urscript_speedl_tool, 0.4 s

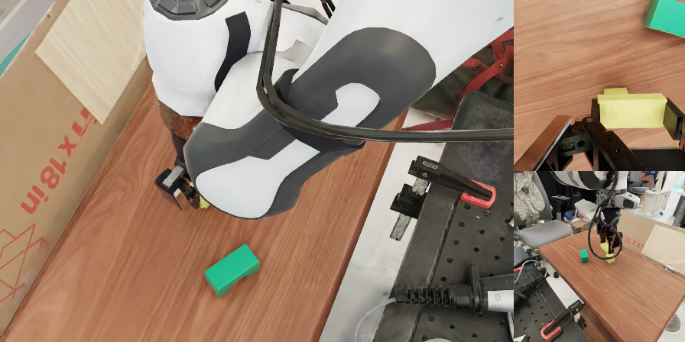R -57 791 392, -1 100 -1, -61 -1 -79, 60. Camera 863, 0 89 46, 100 0 0

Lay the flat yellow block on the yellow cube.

speedl(in_tool([-0.019, -0.010, 0.023, 0.00, 0.00, -0.04]), a=5)
rq_move(196)
